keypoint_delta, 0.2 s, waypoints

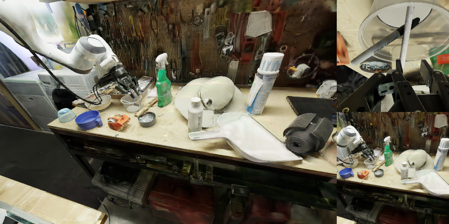R -198 291 608, 53 76 -37, 58 0 81, 33. Camera 378, -4 56 83, 100 8 0

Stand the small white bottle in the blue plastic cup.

R499498500501502503497502495
